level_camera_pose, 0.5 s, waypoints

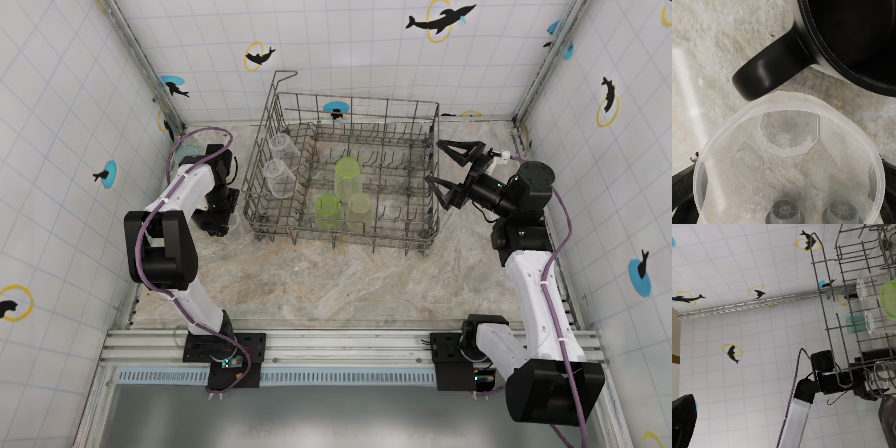R 182 605 475, -75 3 66, -8 99 -14, 95. L -340 869 502, -17 98 4, 13 -1 99, 83. Camera 954, -3 87 49, 100 4 0
R546651369425503566492599486095 L415717375483598504513499599083

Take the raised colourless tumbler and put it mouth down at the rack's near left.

R546651369425503566492599486096 L418703373490599503515499599042
